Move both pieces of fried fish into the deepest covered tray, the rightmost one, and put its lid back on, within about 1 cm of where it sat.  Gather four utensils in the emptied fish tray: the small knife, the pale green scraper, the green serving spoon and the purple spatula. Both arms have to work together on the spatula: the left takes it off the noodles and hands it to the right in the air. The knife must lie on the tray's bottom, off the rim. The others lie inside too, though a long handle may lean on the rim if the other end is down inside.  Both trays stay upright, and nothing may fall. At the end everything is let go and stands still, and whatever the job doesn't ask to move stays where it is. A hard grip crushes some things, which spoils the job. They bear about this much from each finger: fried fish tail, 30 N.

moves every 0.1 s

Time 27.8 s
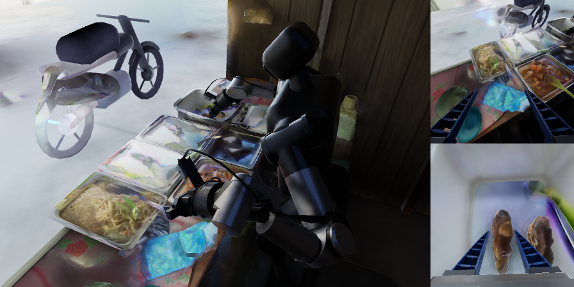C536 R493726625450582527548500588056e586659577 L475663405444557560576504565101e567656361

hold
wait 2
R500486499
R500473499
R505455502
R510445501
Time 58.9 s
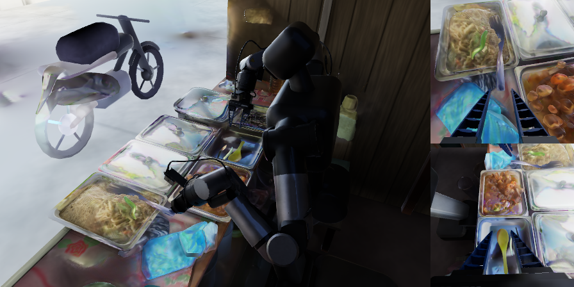C536 R524681533476582448409499541040e602606586 L464707439444574537554499584043e546671370

hold
L493510503
L487519507
L483524511
L481525513
L485520511
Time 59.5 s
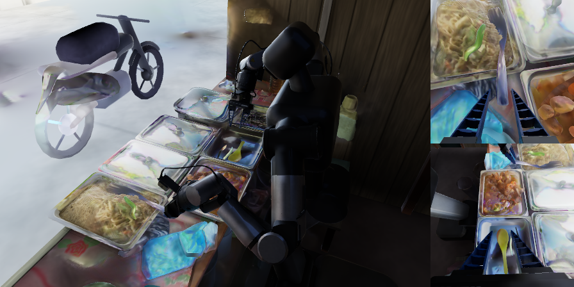C536 R524681533476582448409499541040e602606586 L457718442444574536554500584043e543675374

L489514509
L494506506500499500494
L498501503500499500494
L500499502500500501460
L500499501500500501463
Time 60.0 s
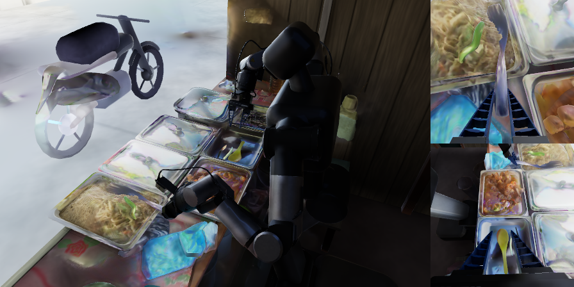C536 R524681533476582448409499541040e602606586 L454720444443574535553500585026e541676377

L501499501501500500475
L500499501501501500475
L500487501500500500475
L499476499
L498470501
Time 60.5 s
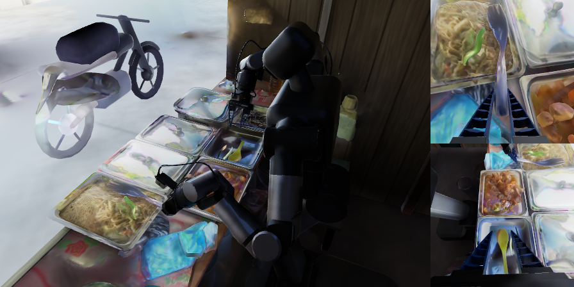C536 R524681533476582448409499541040e602606586 L455715444444575535553500585026e539675376

L498472501
L498484501
L498494501e496494495
Le498495495
hold
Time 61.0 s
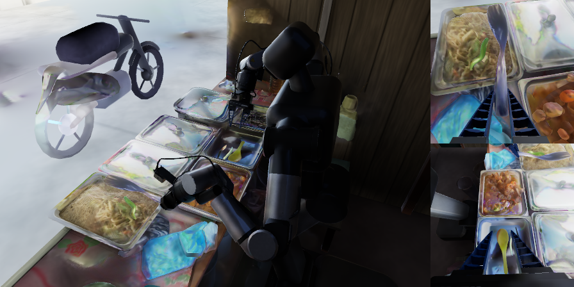C536 R524681533476582448409499541040e602606586 L454709444443574535553500585026e536673374

hold
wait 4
L501487500
L501474500
L507462511500507501490
L516459521500514501490e474468483
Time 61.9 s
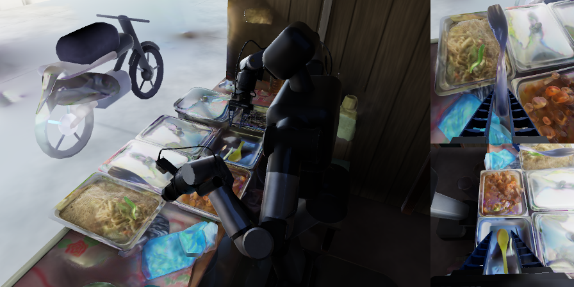C536 R524681533476582448409499541040e602606586 L458699447447575540559499581026e531669373

L526474533500521502490e478467482
L534491539500526502490
L541501543500528499490
L539500543500527500490
L539499544500527500490e474491510
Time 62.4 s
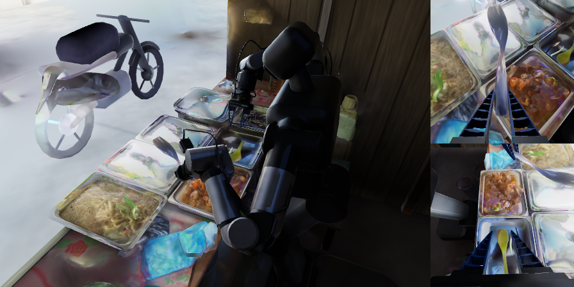C536 R524681533476582448409499541040e602606586 L477694469471574560590500544026e520661371

L540499544500528500490e470492515
L538500543500528501490
L539499544501527500490
L540499544500527499490
L539499544500528500490
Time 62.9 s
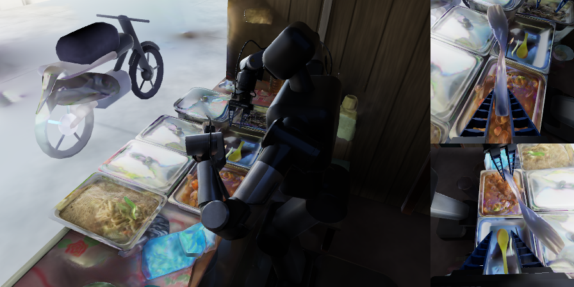C536 R524681533476582448409499541040e602606586 L498695491505574567600500493026e506661385

L536498542500526500490e471497543
L534499538500523500490e474494543
L525499529500518501490
L519499522500513500490
L509500511500506500490
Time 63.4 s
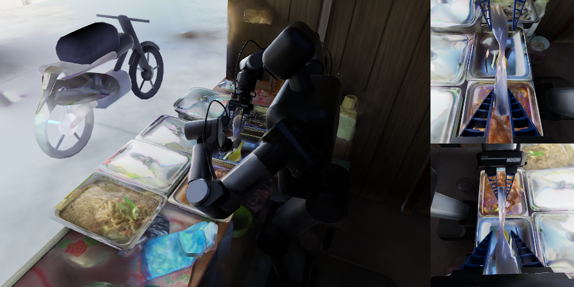C536 R524681533476582448409499541040e602606586 L512694507526574562592500460026e496660403

L503500503e496495503
Le497494499
hold
hold
hold
R497510494
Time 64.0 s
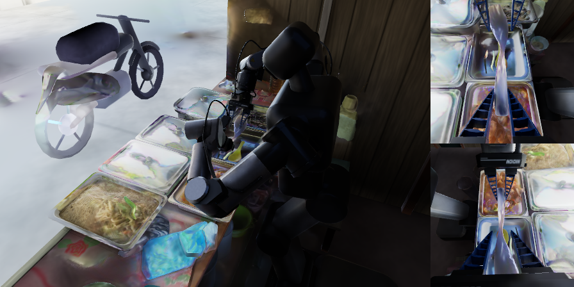C536 R524682533475582448409499541040e601607586 L512694507527574562592500460026e495659403

R495520487
R495529480
R494532478
R496527480
R497521484
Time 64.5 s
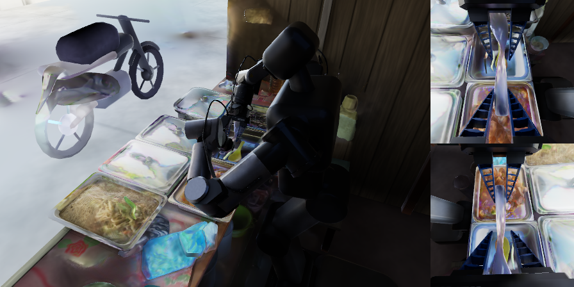C536 R520695525475582448409499541040e593612587 L512694507527574562592500460026e495659403

R499511491499499499460
R501503496499499499460
R500501500500500500474
R500501500500500500481
R500501500500500500481
R500501500500500500481
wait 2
L500500500500501500527
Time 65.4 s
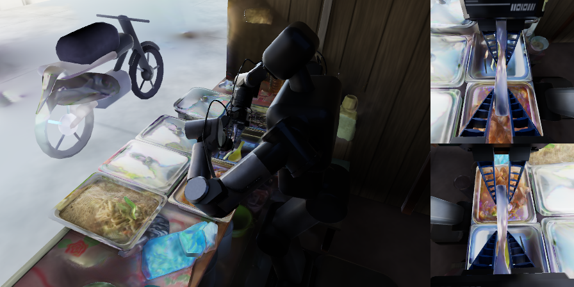C536 R520697524476582448409499541019e591614587 L512694507527574561591500460028e495659403

L500499500500501500527
L499500500500500500521
Le496492497
L496491492e494484490
L492480483
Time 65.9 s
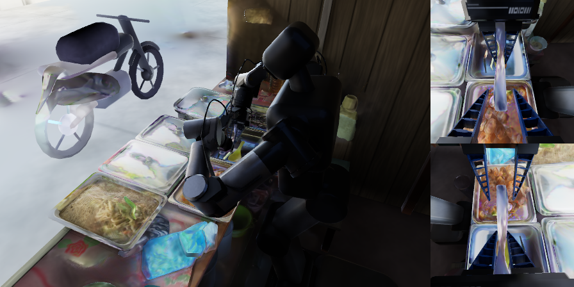C536 R520697524476582448409499541019e592614587 L512692505528574561591499459051e494655401

R506508501497501501490 L487465475
R512516502495503503490 L484457470
R522527506492506503490 L483453471
R527533506489506504490 L485453473e498459475
R527540507490507502490 L488462480e500462479
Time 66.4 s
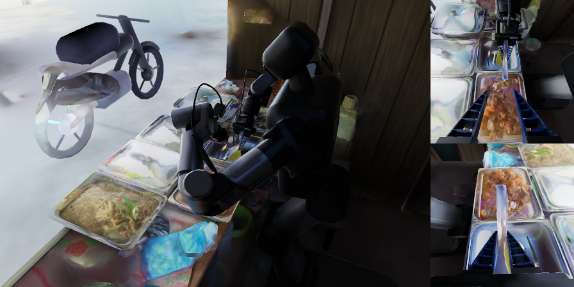C536 R527708525466572439411497545019e600618588 L505671490528574561591499459051e492640389

R522543507492507501490 L490472485
R513536504495504499490 L495486493
R506530501498502498490 L497495499
R500520500 Le500486496
R500515500 Le500484495
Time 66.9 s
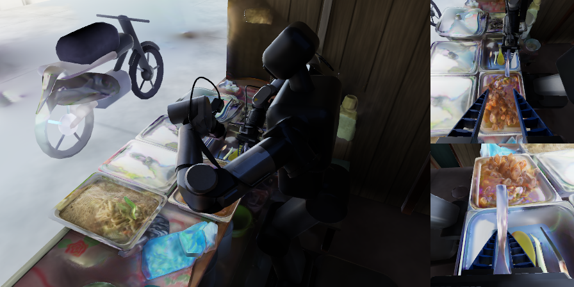C536 R532723526464568437413499549019e603628588 L504665487527574561591500459051e493633385

R499507500500501500517
R499501500500501500517
R500499500500500500514
hold
hold
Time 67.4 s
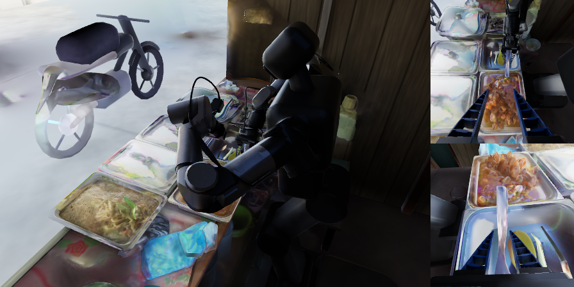C536 R532724526463568437413499550035e602629588 L503665487527574561591500459051e493631385

hold
hold
hold
hold
R503492505
R506484510
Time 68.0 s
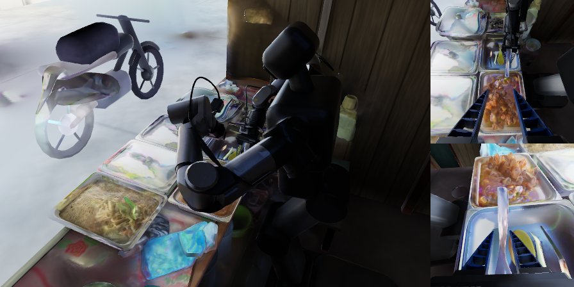C536 R533722528463568437413499550035e604627587 L503665487527574561591500459051e493631385

R508474516500501500507
R510468518500501500507
R509466518501500500515
R509467516500500500512
R506473513500500500512
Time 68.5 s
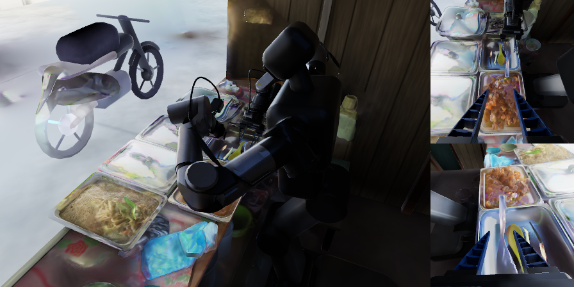C536 R537706536464568436413500550054e611614586 L503665487527574561591500459051e493631385

R504481511501500500507
R501490505
R499496502
hold
hold
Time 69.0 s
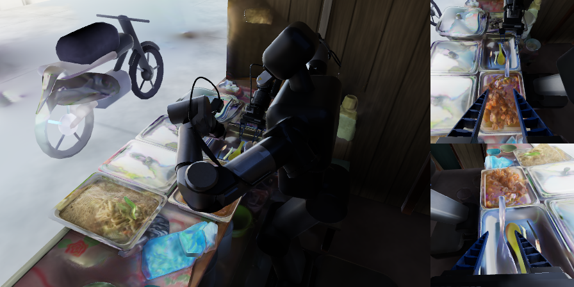C536 R538702538464568437413500550059e613610585 L503665487527574561591500459051e493631385

hold
hold
hold
hold
hold
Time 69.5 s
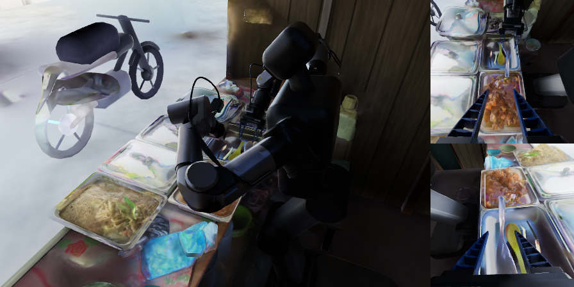C536 R538702538463568437413500550059e613610585 L503665487527574561591500459051e493631385

hold
hold
hold
hold
hold
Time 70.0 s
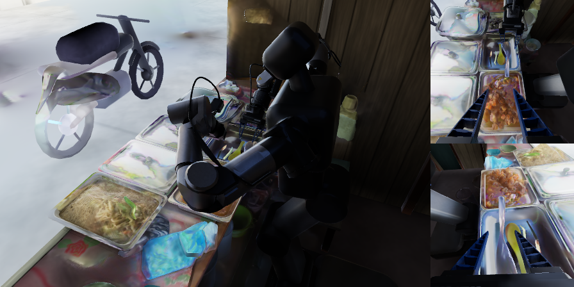C536 R538702538463568437413500550059e613610585 L503665487527574561591500459051e493631385

done
